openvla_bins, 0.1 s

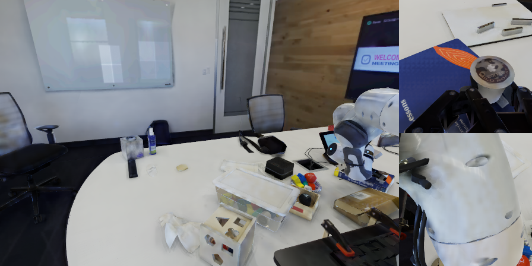R 960 229 1118, 88 43 20, 6 32 -95, 38. Camera 662, 1 -94 -35

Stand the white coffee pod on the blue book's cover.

128 127 128 127 128 127 0
